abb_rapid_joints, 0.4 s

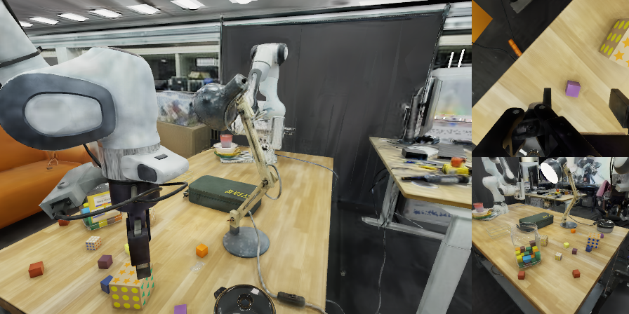R joints -12 2 -13 -153 -1 154 14, 376 -178 183, -3 -1 -100, 63 78 -3, 62. Camera 155 -488 490, 83 46 -30, 49 -87 2
MoveAbsJ [-11.6,2.0,-13.1,-152.6,-1.1,154.0,13.8], vmax, fine, tool0;
g_MoveTo 61.8;

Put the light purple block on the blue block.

MoveAbsJ [-13.0,16.5,-10.7,-145.1,9.2,161.4,13.1], vmax, fine, tool0;
g_MoveTo 61.4;
